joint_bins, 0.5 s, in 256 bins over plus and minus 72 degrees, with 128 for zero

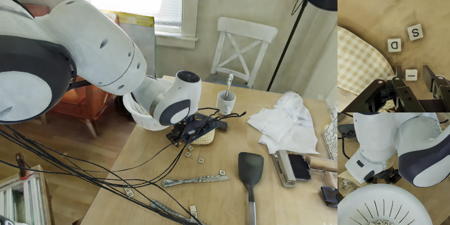R joints -7 38 13 -110 -7 148 -83, 623 76 25, 1 9 -100, -100 -7 -1, 35. Camera 322 -340 686, 37 62 -69, 86 -51 -1

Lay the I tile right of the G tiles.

128 128 128 128 128 128 128 101
